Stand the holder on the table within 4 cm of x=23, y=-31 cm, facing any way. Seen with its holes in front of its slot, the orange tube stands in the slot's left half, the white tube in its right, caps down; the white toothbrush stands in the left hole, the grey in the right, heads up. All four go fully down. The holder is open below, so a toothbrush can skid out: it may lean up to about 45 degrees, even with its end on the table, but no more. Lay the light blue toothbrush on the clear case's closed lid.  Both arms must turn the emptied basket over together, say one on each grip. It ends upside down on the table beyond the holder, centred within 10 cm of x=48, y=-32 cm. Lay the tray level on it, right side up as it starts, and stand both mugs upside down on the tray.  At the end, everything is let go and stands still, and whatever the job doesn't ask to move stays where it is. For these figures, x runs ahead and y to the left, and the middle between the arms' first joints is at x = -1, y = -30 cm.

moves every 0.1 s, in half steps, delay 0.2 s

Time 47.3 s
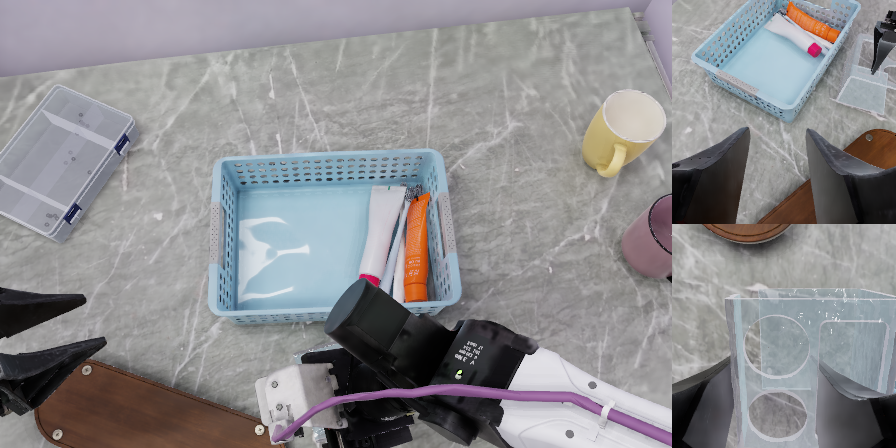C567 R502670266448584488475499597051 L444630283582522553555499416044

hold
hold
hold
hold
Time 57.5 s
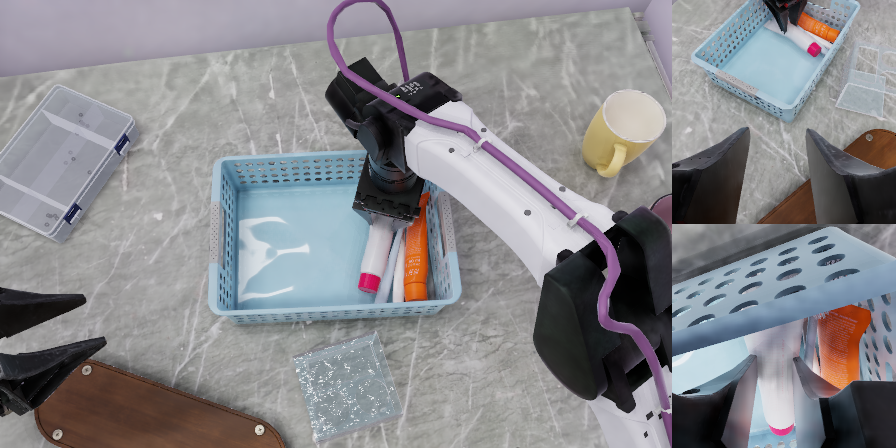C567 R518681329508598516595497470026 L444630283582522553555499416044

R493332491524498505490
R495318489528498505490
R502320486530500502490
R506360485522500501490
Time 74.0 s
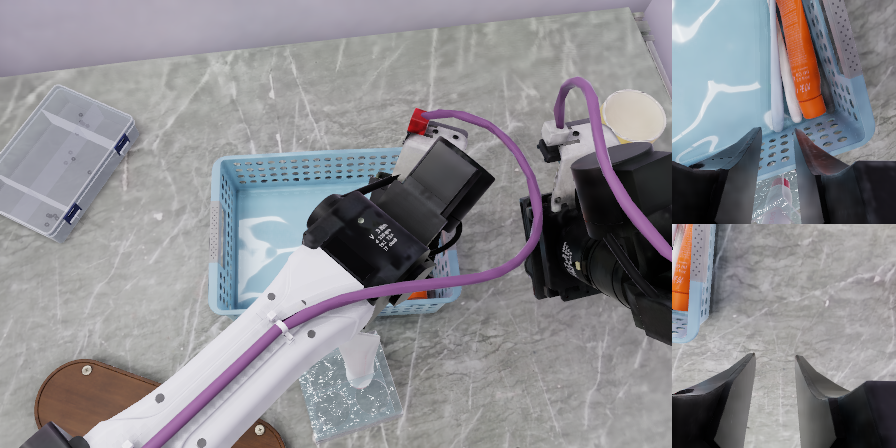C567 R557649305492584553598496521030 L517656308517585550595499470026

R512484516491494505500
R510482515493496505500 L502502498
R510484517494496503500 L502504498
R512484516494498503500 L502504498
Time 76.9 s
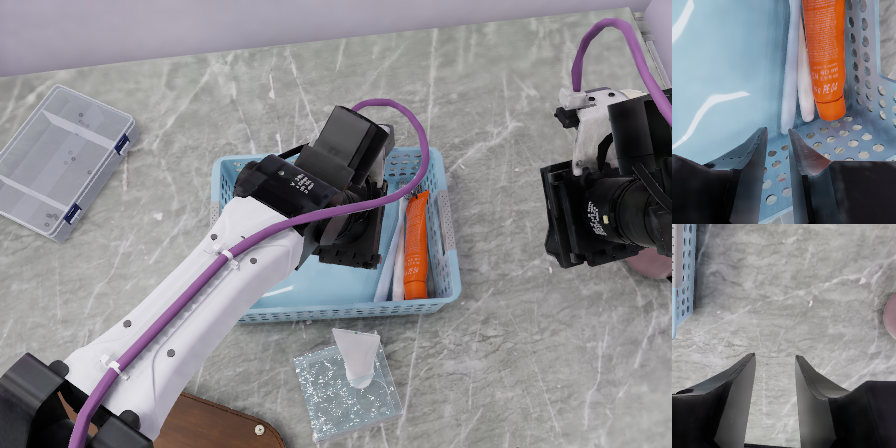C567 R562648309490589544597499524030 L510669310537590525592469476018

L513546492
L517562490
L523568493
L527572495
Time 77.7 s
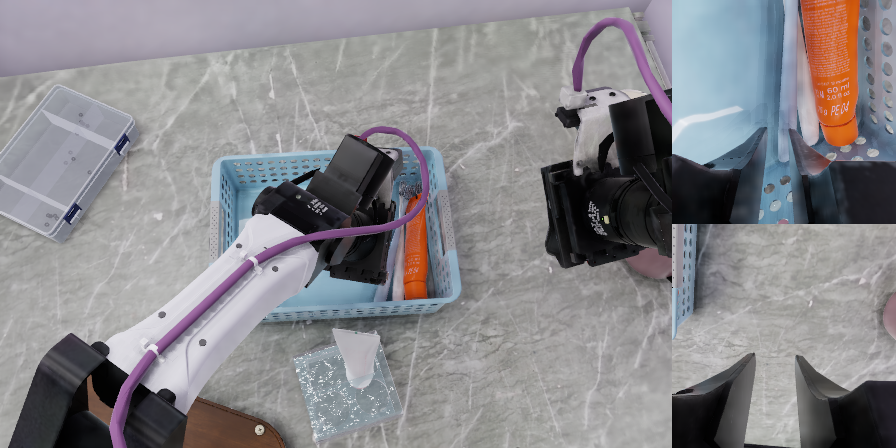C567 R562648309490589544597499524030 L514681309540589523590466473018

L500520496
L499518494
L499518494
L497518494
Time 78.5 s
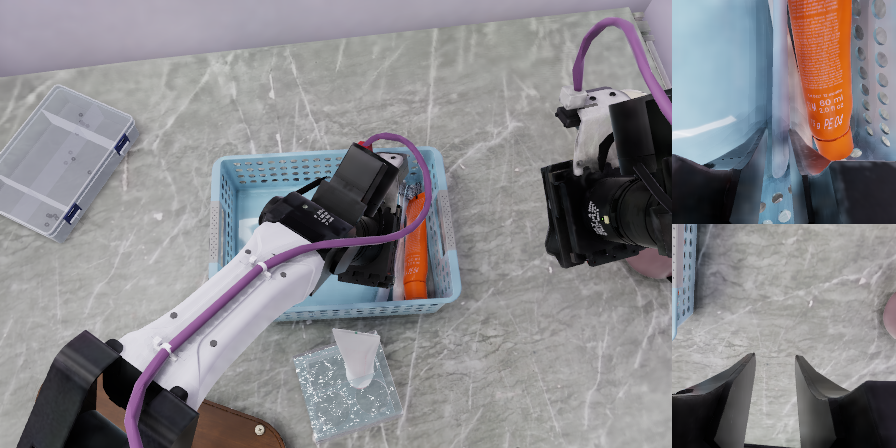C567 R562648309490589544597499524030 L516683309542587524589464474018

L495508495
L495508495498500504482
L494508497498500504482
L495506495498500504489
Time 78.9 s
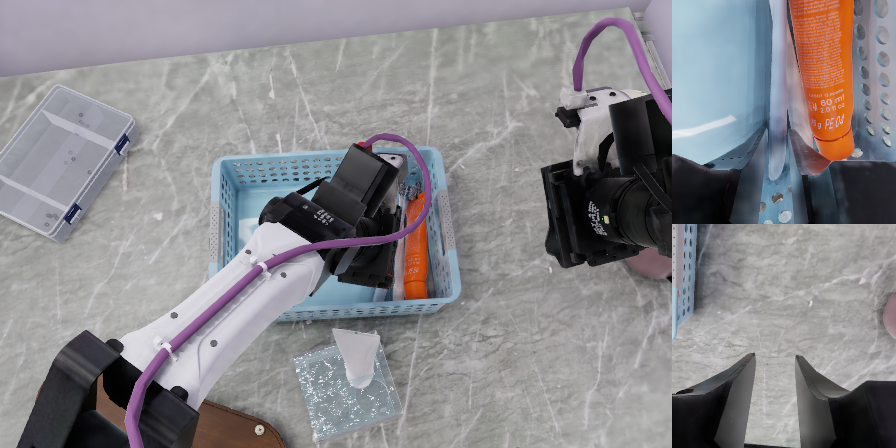C567 R562648309490589544597499524030 L516683309542587524590464474015

L497506496498500502489
L497504496498500502489
L490488501
L483470508
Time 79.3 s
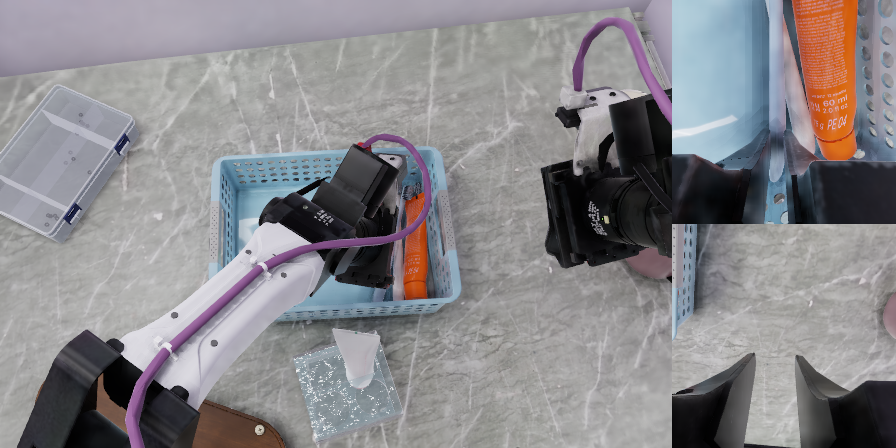C567 R562648309490589544597499524030 L516683309542588524590464474011

L476448511500500504490
L476426515501502506490
L473396521509502511490
L472370529516502514490
L470350531526500521490
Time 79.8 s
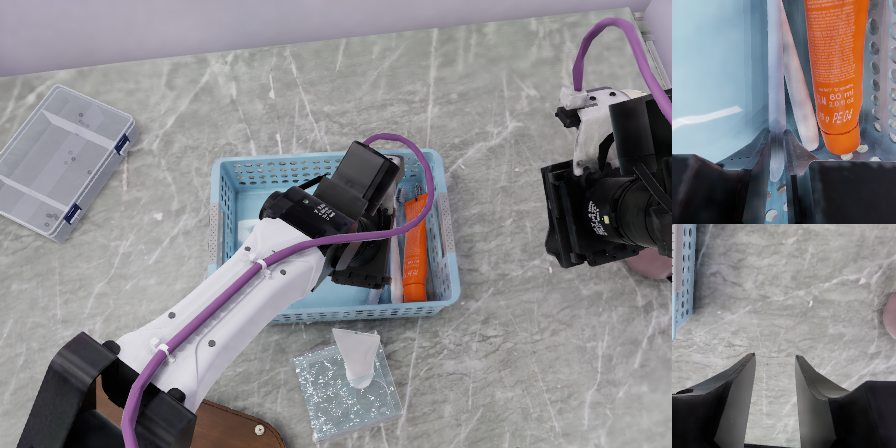C567 R562648309490589544597499524030 L514681307537590521592468476011

L469336526531500526490
L469324520533500530490
L476358513528502521490
L477358509527502523490
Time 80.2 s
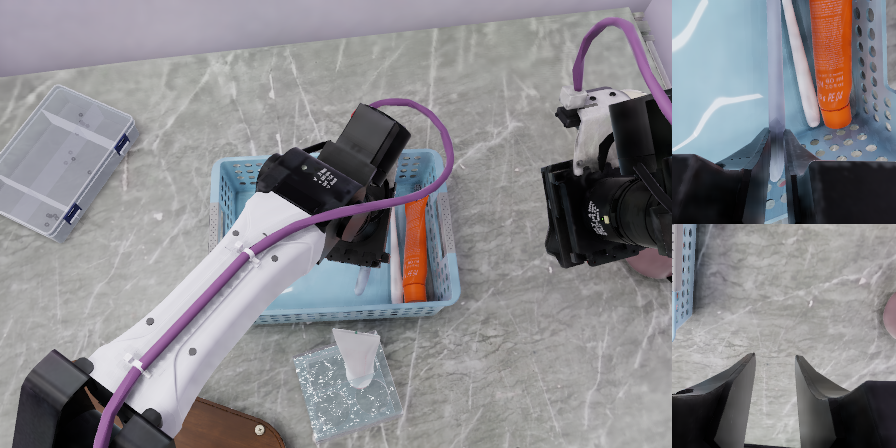C567 R562648309490589544597499524030 L510667311526593527595480475011

L474414501516502518490
L478434501512502514490
L482456500509502505490
L490464503508504501490
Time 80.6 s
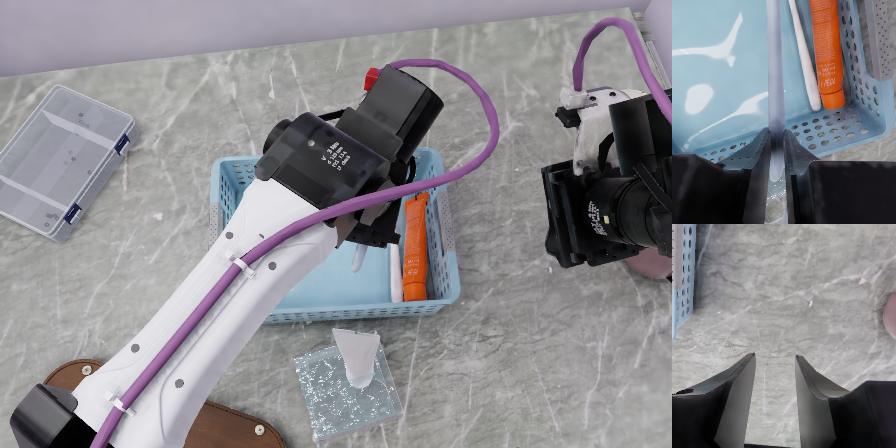C567 R562648309490589544597499524030 L508651313517592537596493474011

L497462508510504497490
L501460508510504497490
L503460508511504495490
L503460508509502495490
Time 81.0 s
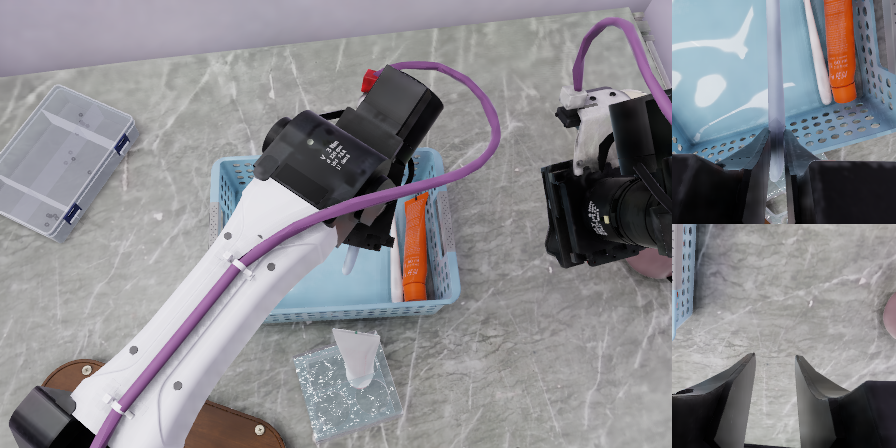C567 R562648309490589544597499524030 L506651312513592536596497474011

L503468506509502495490
L503474504507500495490
L502484502
L502486502
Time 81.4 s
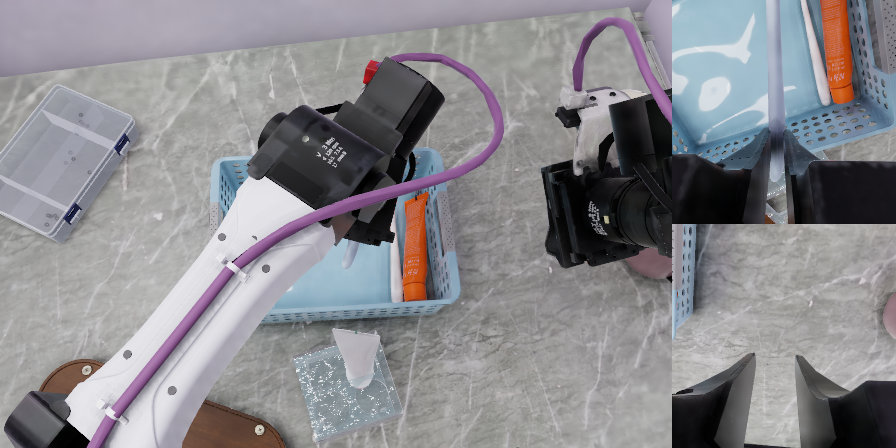C567 R562648309490589544597499524030 L507648313514591538596497472011

L502486502
L502488500
L502492500
hold
L502508502
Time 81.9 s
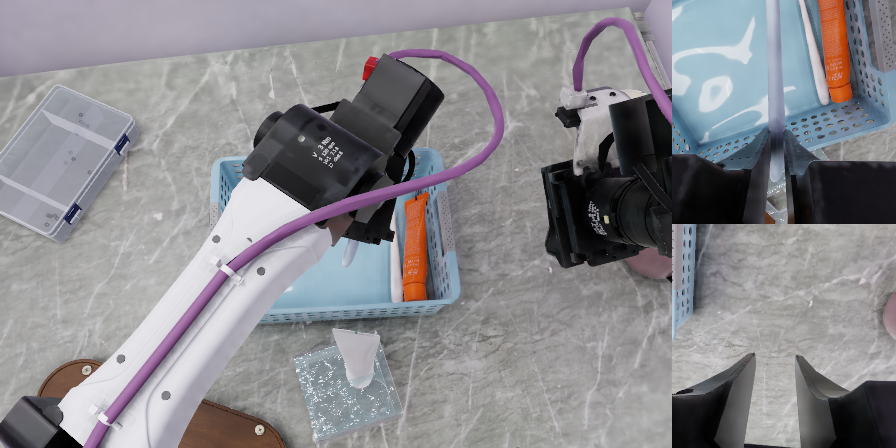C567 R562648309490589544597499524030 L506646313515591539596496472011

L500514500
L500516500
L500512500
L502508500
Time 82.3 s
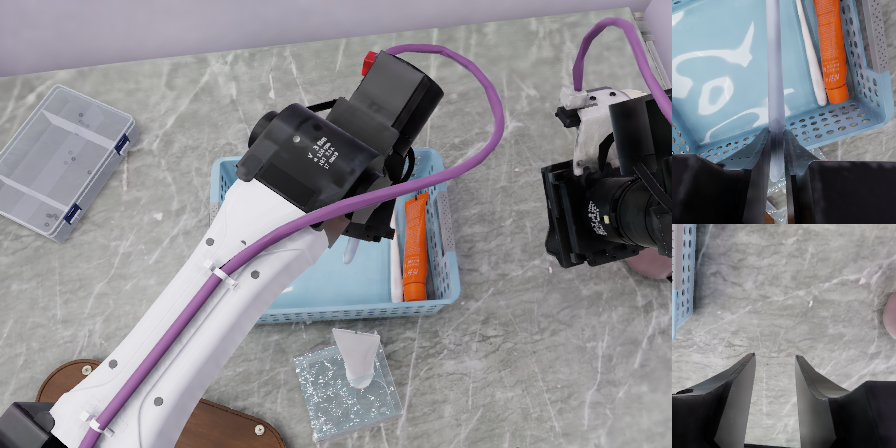C567 R562648309490589544597499524030 L507645313516590540596496472011

L502508500
L502508500
L500508500
L502508500
R477504509494506499514 L473512507
R451506518490512499514 L444518515498500504490
R430512528484516498510 L419518518
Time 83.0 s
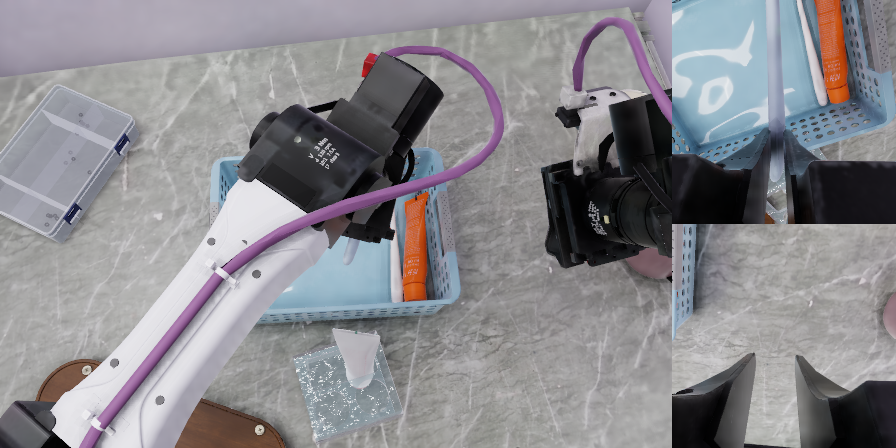C567 R562647309490589544597500523032 L507646313516590540596496472011

R440524513480514496500 L422492525502500500490
R447530504477518493500 L420474533508500497490
R453528502475522491500 L424468531510504497490
R442522509475524491500 L418480526508506499490
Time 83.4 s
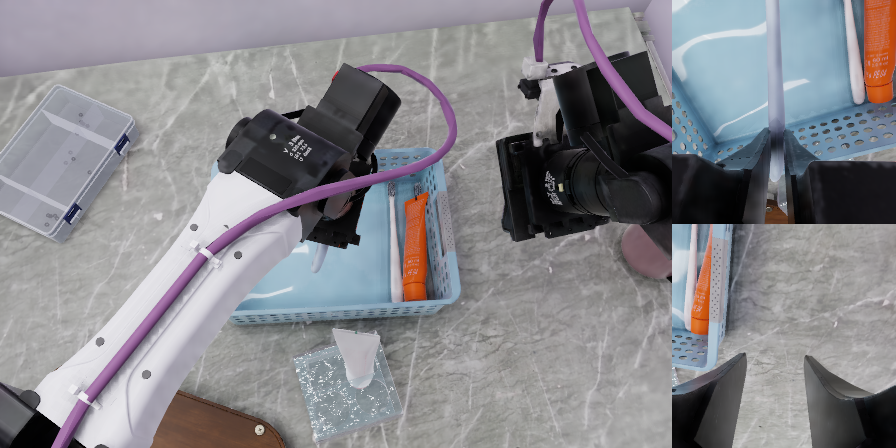C567 R552647316489590542598503520044 L496653314510593535597499474011

R451524504479520491500 L431484522506506499490
R454530496475520489500 L424490525504506500490
R456528495473522489500 L423490523504506500490
R445524505473524489500 L415492522504506500490
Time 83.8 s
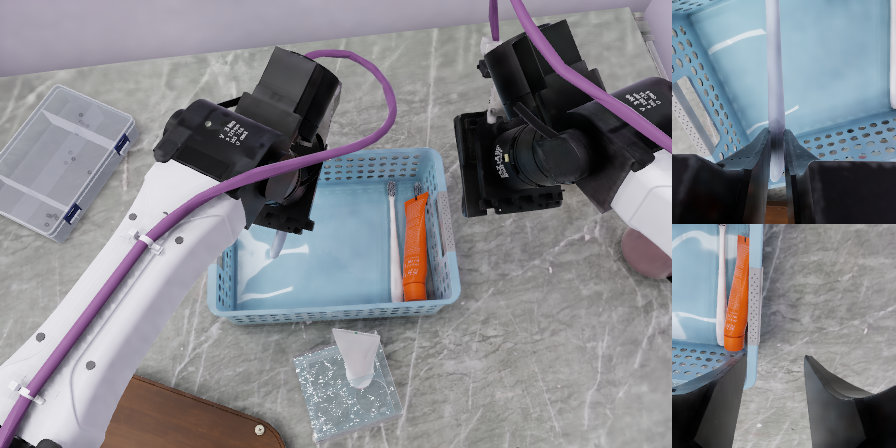C567 R541648320491592537599505512044 L485653318509592537597501475011

R456530497475520487500 L427488519504506498490
R459534489474520485500 L425486521506506499490
R459532487472520484500 L425486523506506499490
R448526498472522484500 L417490520504506500490
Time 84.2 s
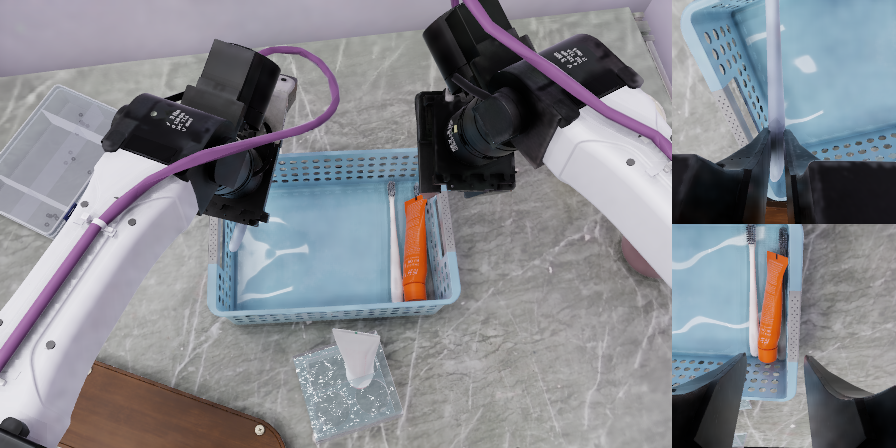C567 R531649325493595532600506503044 L473656321507593536597503475011

R461530491474518485500 L429488518504506500490
R489532473476512483500 L425490519504506500490
R515530458478508481500 L425494517504506500490
R523518462484504484500 L415496520502506500490
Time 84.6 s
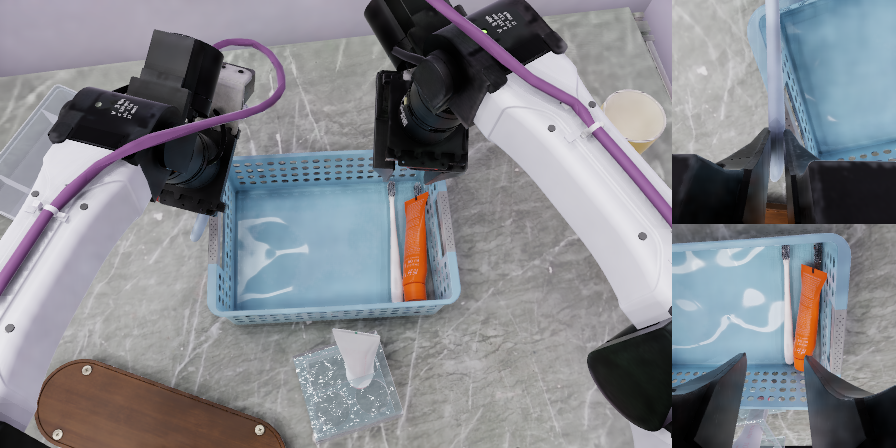C567 R521650330495596527600507495044 L461657324505593536597505475011

R519514472488502486500 L425496517502506500490
R517514478492502487500 L423496519502506500490
R515514480491500489500 L425502519502508502490
R512512481493500489500 L419506522502508502490
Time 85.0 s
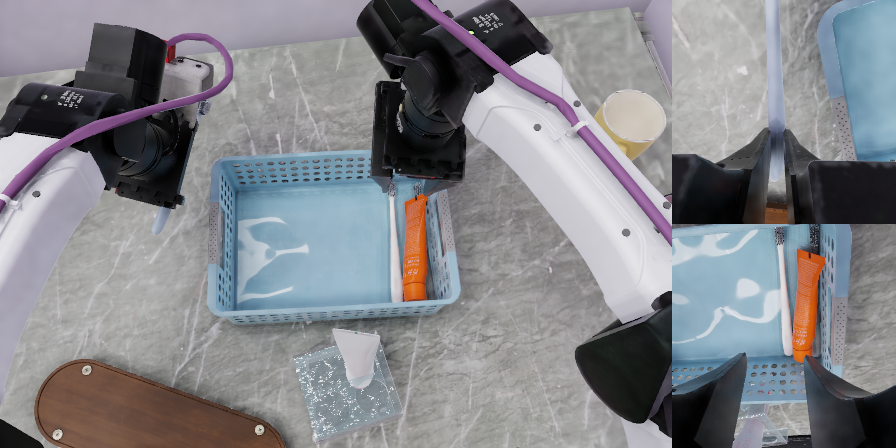C567 R521651327498598522600504492044 L449658327503593537597506476011

R510512485493500491500 L431508522500506500490
R505512489495500493500 L426512525500506500490
R503510494 L426518529500506500490
R502510500 L418520530498506502490
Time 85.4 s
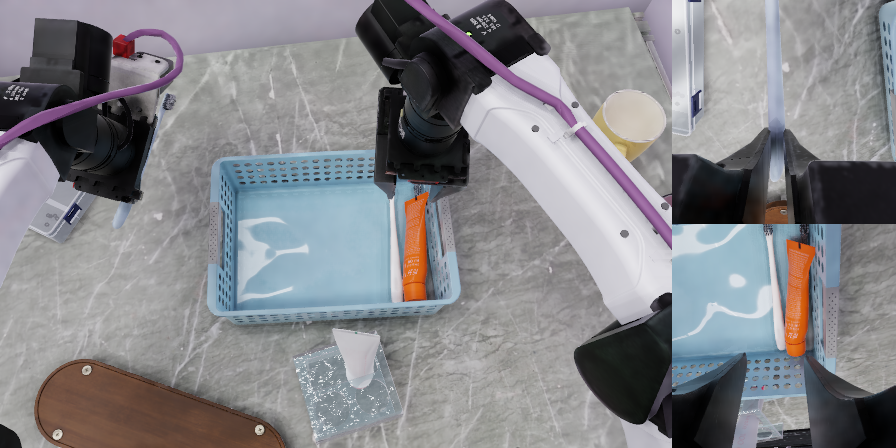C567 R523651325501598520600500492044 L438658329501593537597508475011

R500510502 L428516526
R500506502 L424514525500506502490
L425516519498506502490
L417516522496508502490
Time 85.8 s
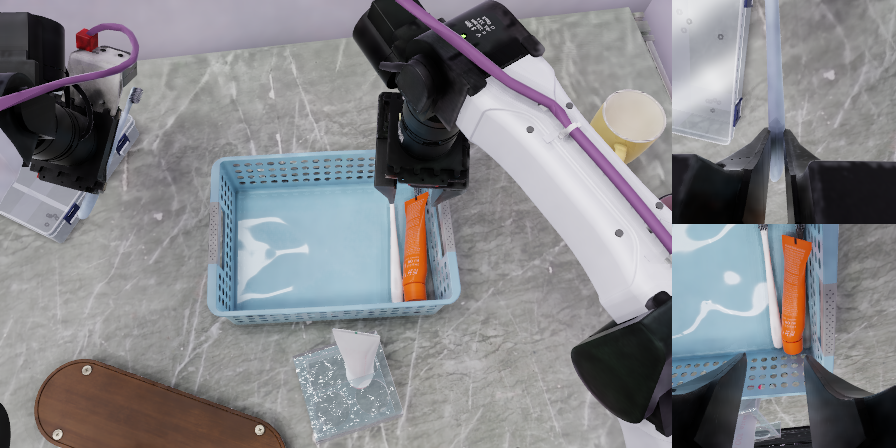C567 R523652325503598518600498491044 L426660333499593538596511476011

L427516517496506500490
L424522513494506499490
L429526506492506499490
L432522510494506499490
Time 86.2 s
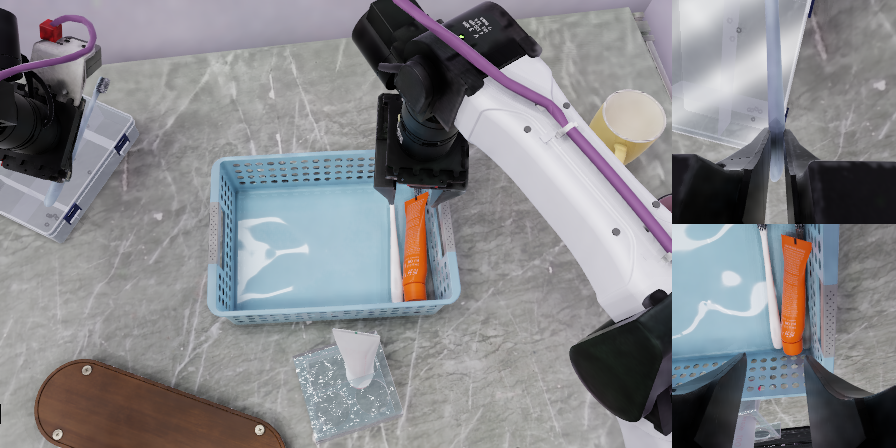C567 R523653325503598518600498491044 L414661337497592539596513476011

L441520507494506499490
L454528500492506497490
L466530498492506497490
L476532497493506495490
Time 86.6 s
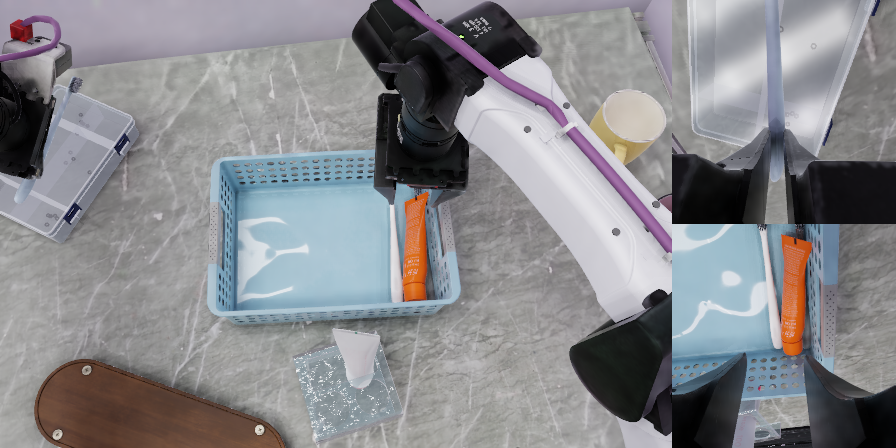C567 R523653325503598518600498491044 L404664340495592538596515475011

L482530496495506495490
L486526496497504496490
L490524499497504496490
L494528499497502496490
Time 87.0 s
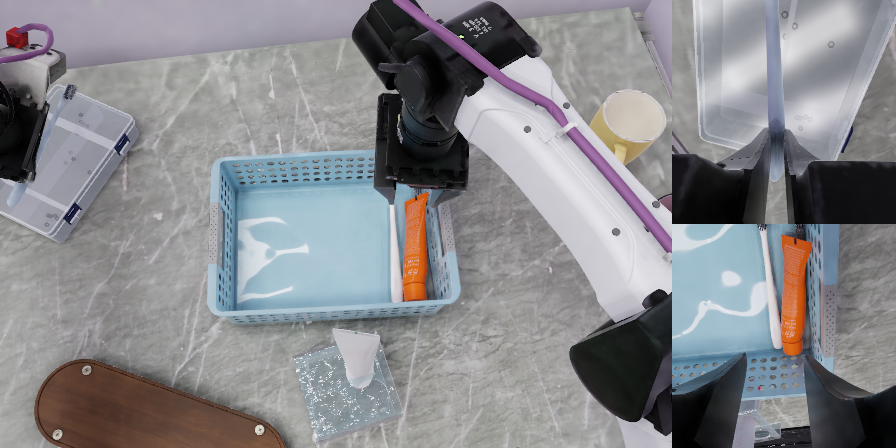C567 R523653325503598518600498491044 L401667340495593537595515474011

L494534497497502496490
L494540497497502496490
L495540495497502496490
L495532495497502496490
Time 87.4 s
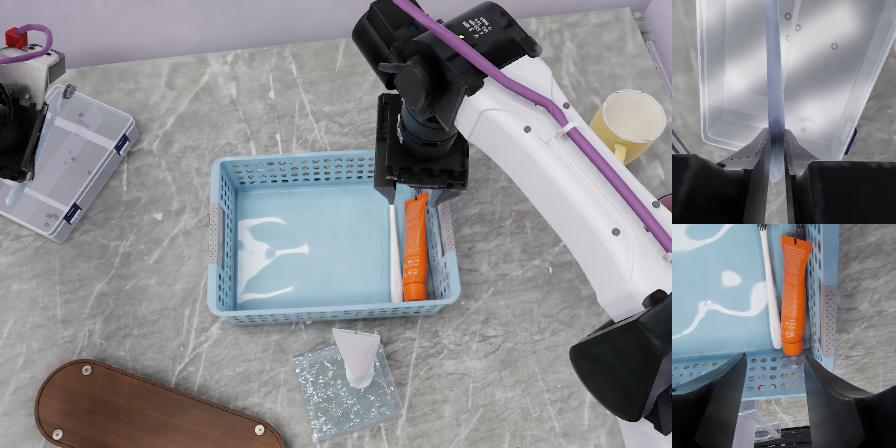C567 R523653325503598518600498491044 L400668340495593537595516474011

L494520499
L494516499
L494514497
L494516497
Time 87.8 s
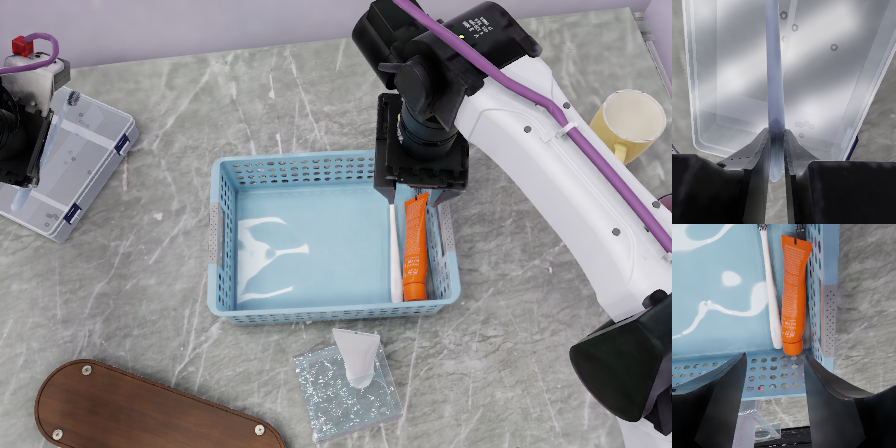C567 R523653325503598518600498491044 L400671340495593536595515473011

L495516495
L497516496
L498514496
L502510496
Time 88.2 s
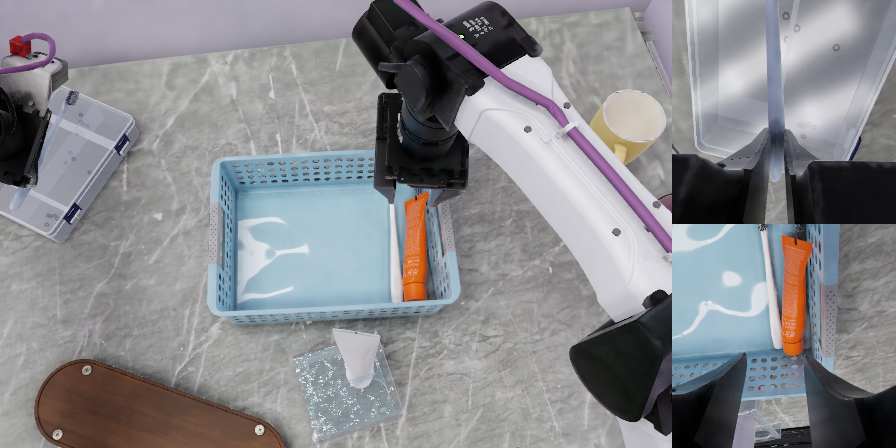C567 R523653325503598518600498491044 L400671340496593537595515473011

L504506498
hold
hold
hold
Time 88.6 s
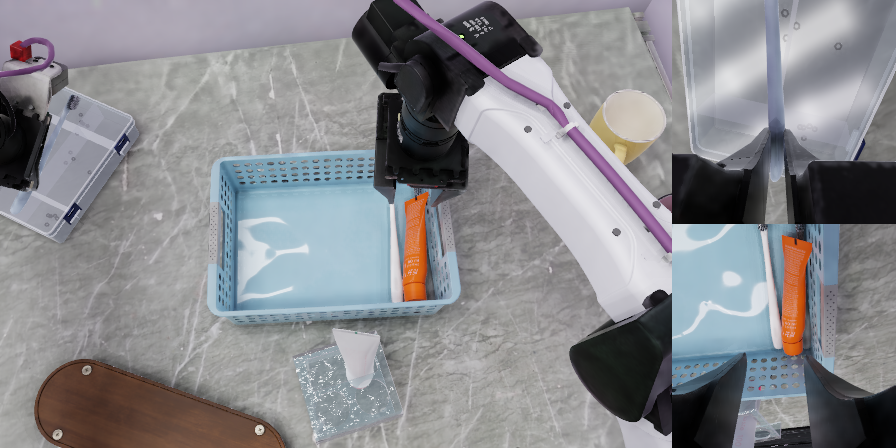C567 R523653325503598518600498491044 L399673340497593536595513473011

R502530498500500486492 L502498500500500500520
R504560497497500471492 L502498500500500500520
R504564497496502469494 L500498500500500500518
R505588493493502459500
R509598489494502453500
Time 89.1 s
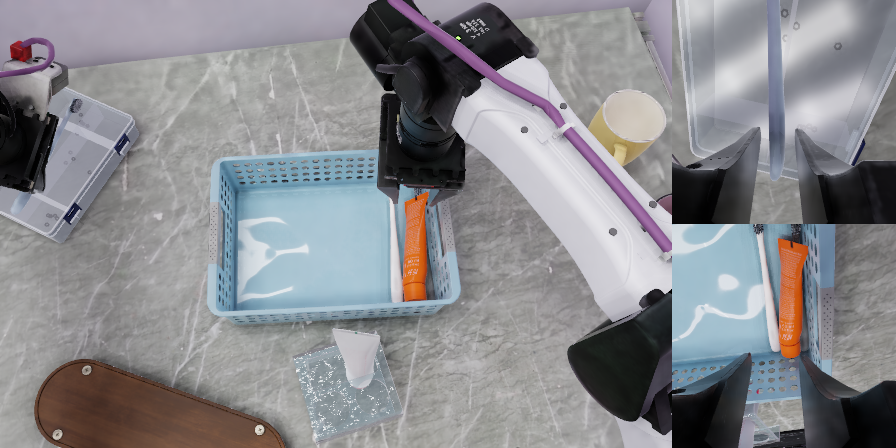C567 R523654325507598519599495491036 L399673340497593536595513473029

R516576488495502459500
R518548488498502469500 L503476494
R517520492500502480500 L503452490
R517502496502502486500 L506432483502502498500
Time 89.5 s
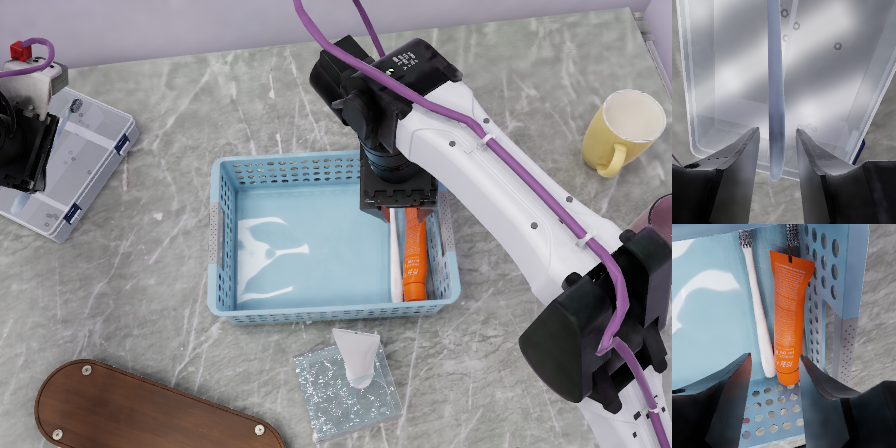C567 R522667325522596515597479492036 L399673340497593536595513473030

R513500495501502488500 L511414477507504495500
R517520494499502490500 L527410461516512488500
R521540492499500490500 L539398444524518483500
R521544490497500490500 L532402455526516487500
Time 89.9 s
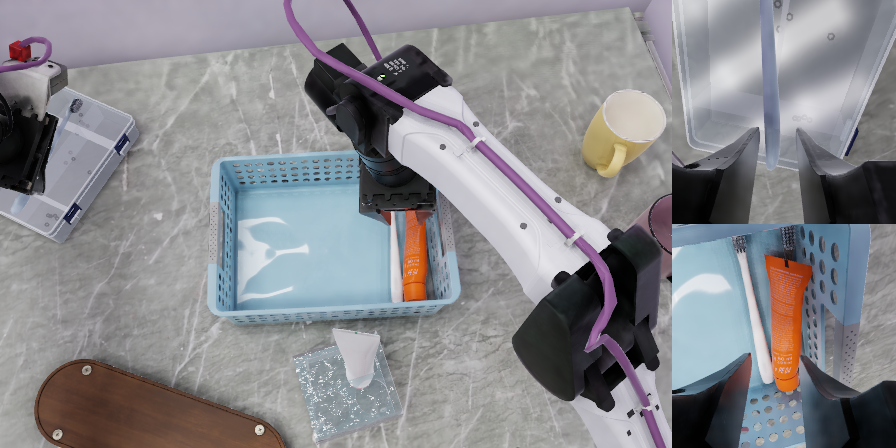C567 R523668325525596516597476491036 L401671337499594533595511471030

R519546494499500494500 L532398472538518484500
R513532506 L535412478543520481500
R513528506506500499500 L534442470532520482500
R517528506 L538436466537522480500
